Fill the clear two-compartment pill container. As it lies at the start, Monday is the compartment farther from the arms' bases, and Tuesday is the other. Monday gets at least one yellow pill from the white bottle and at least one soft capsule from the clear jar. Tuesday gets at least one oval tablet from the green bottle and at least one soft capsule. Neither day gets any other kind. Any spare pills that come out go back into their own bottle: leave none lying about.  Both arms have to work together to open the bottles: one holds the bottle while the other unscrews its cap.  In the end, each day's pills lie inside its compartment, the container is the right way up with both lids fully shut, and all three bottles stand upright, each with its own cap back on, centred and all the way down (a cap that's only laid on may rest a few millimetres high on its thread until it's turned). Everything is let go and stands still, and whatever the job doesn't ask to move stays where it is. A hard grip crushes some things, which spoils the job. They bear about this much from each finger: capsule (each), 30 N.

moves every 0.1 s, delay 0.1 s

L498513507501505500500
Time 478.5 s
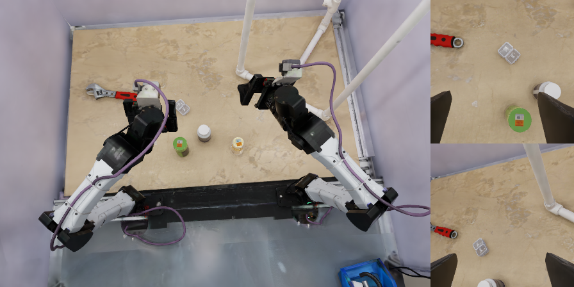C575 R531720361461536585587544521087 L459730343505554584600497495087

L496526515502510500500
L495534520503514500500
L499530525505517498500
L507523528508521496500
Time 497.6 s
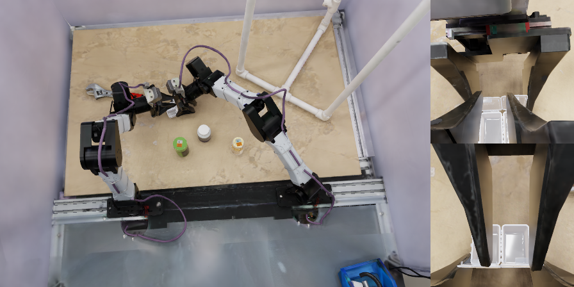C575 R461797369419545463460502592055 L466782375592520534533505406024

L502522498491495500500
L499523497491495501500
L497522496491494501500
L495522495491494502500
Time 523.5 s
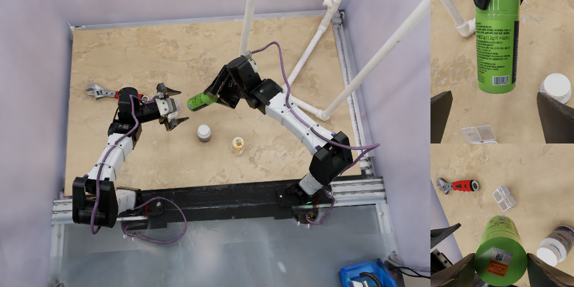C575 R500751366445572543569568475049 L478755359590525535530522407086

L501497500
L500497500
L500497499
L500497499
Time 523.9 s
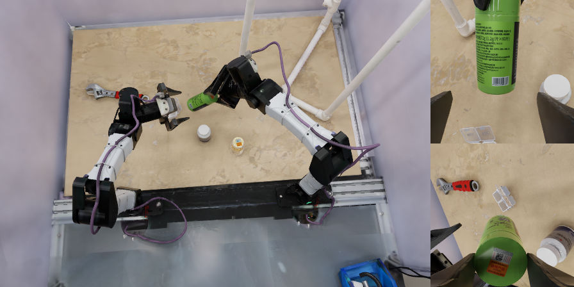C575 R500751366445572543569568474049 L478755359590525536531522407086

hold
hold
hold
hold
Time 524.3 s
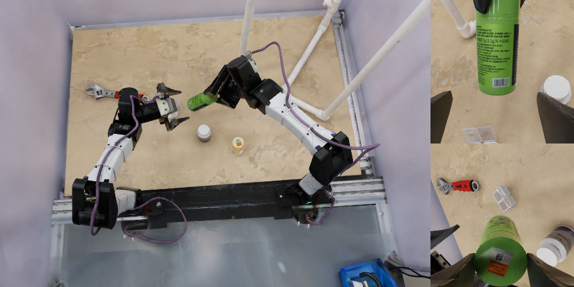C575 R500751366445572543569568474049 L478754359590524536531523408086

L513502506500501500500
L526504512
L524504513
L524503518
L520496521503497499500
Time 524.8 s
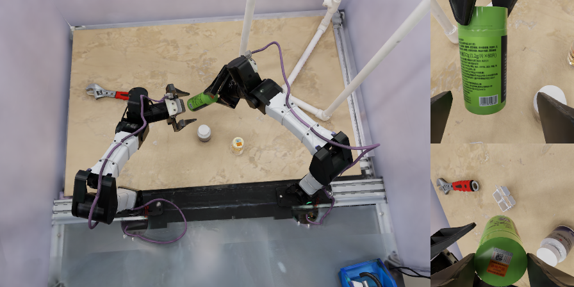C575 R500751366445572543569568474049 L485758359591526532527521406086

L520493522504497499500
L520496518503498499500
L516496517503498499500
L514496516503498499500
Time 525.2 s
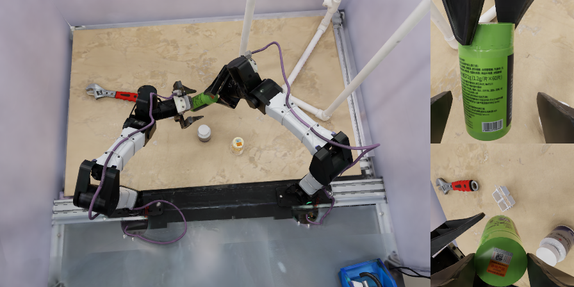C575 R500751366445572542569568474049 L491759362591526533528522406086

L513495514502498499500
L510495513502498499500
L509495512502498499488
L509496511502498499488
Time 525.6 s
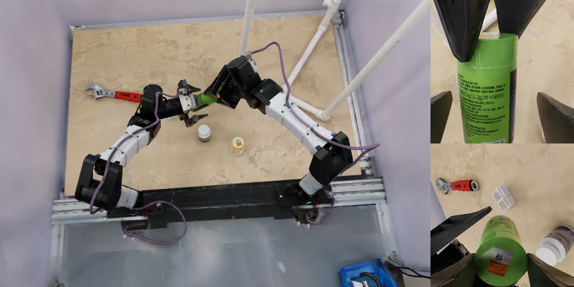C575 R500751366445572542569567474049 L494759363591525533528522407085

L510497510502499499491
L510496510
L507495510
L505494510
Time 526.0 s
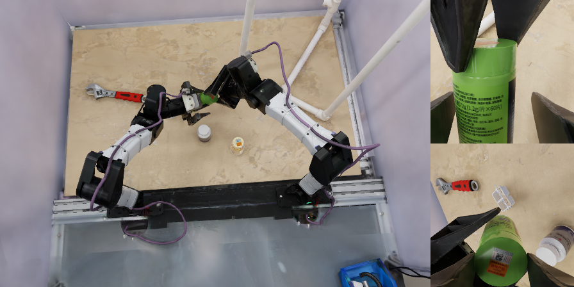C575 R500751366445572542569567474049 L497760364591525533528522407075

L503494509
L503494508
L503495508
L503495508
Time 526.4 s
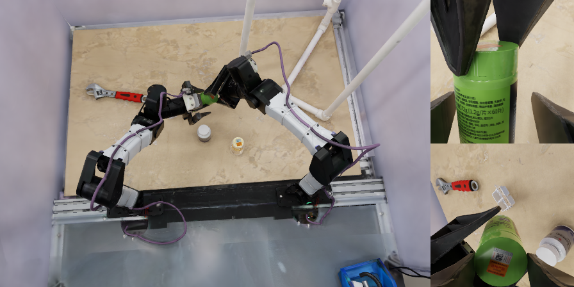C575 R500751366445572542569567474049 L497760364591525534529522407075

L502495507
L501497504
hold
hold
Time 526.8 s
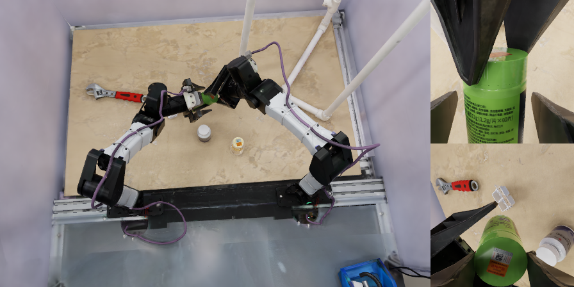C575 R500751366445572542569567474049 L498758366591524535529524407075

hold
hold
L500500500500500500460
L500500499500500500460
L500500499500500500460
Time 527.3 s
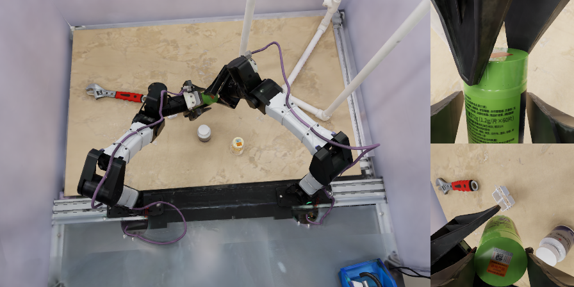C575 R500751366445572543569568474049 L498759366591524535529523407049

L500499500500499500460
L500499500500499501460
L499500500500499501460
R499500499505495500490
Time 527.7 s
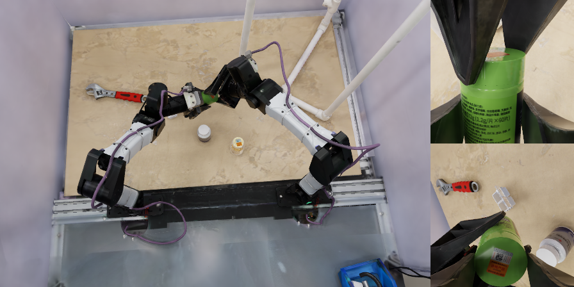C575 R500751366445572543569568474049 L498759366591524535529523407049

R499499499510489500490
R499499499516484500490
R498499499520480501490
R497498499522479501490
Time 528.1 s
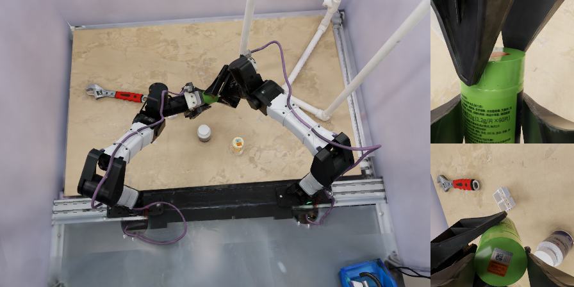C575 R500751366441568544571570486049 L498759366591524535529523407049

R496498500522478501490 L498499500
R496497500523478501490 L499498500
R495497501523477501490 L499498500
R496496500524477501490 L499498500
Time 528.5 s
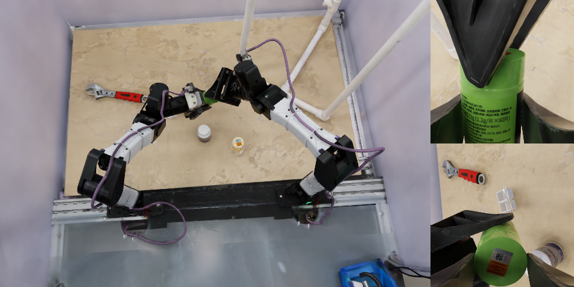C575 R500751366434561544570571508049 L498759366590525535529522407049

R496496500524477501490 L499497500
R496497500524477502490 L500498500
R496497499524477502490 L500498500
R496497499524478502490
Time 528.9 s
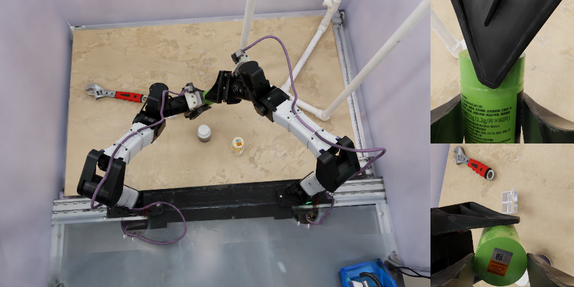C575 R499750366425552540565567535049 L498759366590526535530522407049

R497497499524478502490 L500498500
R497497499524478502490 L501498500
R497497499524478502490 L501498500
R497497499524478503490 L501498500
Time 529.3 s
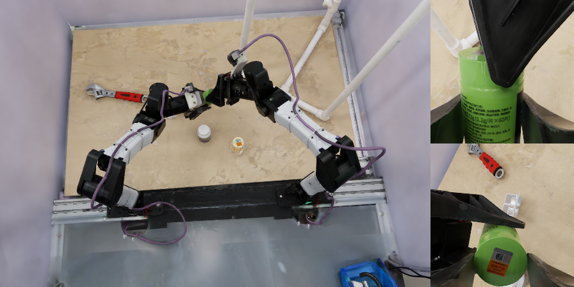C575 R499750365417544534556559559049 L498759366590526535530522407049

R497498499523478503490
R496499499523478503490
R496500499523478503490
R495502498523477502490 L499502499
